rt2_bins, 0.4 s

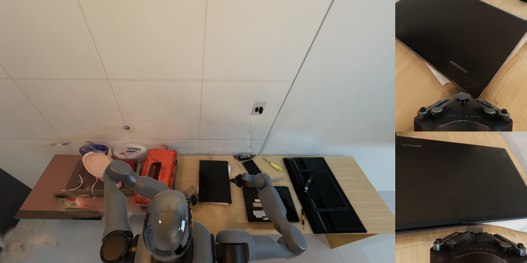R 504 -351 18, 40 50 -77, 91 -29 28, 0. L 371 -104 19, 35 -40 -85, -82 -58 -6, 0. Camera -126 -61 1269, 67 -3 -74, -2 -100 3

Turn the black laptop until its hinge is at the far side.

0 136 134 128 120 123 132 255 121 124 128 125 126 124 255
